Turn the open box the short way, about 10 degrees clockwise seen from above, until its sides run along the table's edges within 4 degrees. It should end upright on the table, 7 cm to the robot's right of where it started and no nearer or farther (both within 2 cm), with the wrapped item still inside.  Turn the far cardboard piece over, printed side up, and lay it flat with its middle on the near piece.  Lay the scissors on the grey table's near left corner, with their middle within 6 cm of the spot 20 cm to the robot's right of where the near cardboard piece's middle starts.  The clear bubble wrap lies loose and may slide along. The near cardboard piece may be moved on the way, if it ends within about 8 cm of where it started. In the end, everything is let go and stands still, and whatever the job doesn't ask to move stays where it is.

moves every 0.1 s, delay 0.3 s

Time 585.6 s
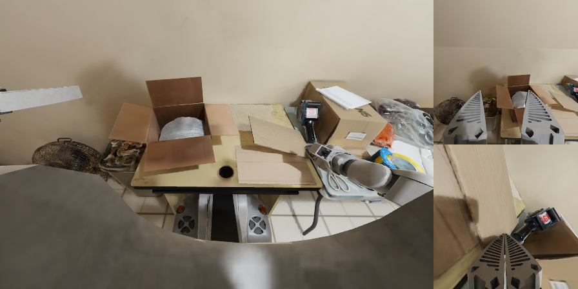C546 R610641375500554584549427547000e628565224 L426539316500535594600498501119e441551172 E500545

R499504482
R498505483
R498504483
R499504482
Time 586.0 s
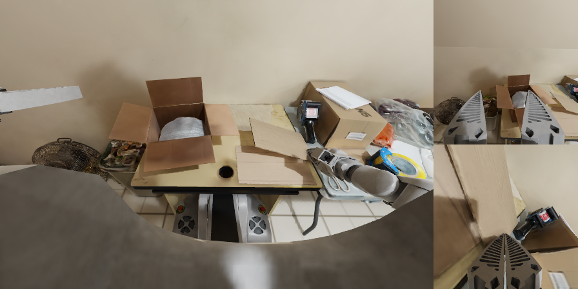C546 R610641371499554584549427547000e627563220 L426539316500535594600498501119e441551172 E500545

R499505483
R499505483
R499504481
R499504482
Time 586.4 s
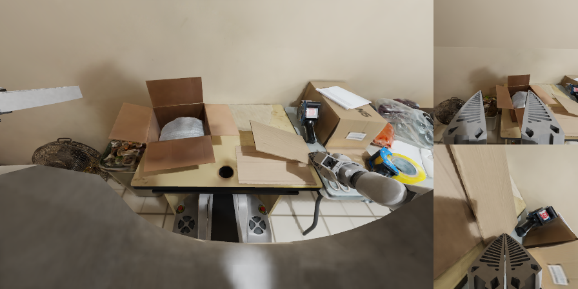C546 R610641365499553585549426547000e626562215 L426539316500535594600498501119e441551172 E500545

R499505483
R499504482
R499504483
R499505482
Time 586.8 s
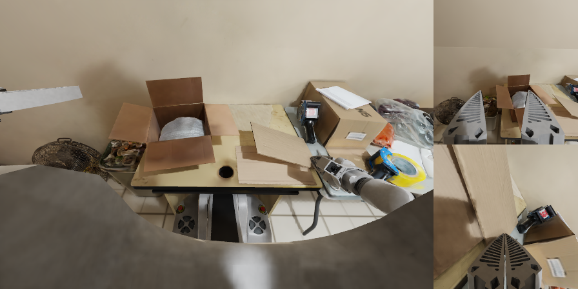C546 R610641360499553585549426547000e625560210 L426539316500535594600498501119e441551172 E500545

R499504482
R499504482
R499504482
R499504482
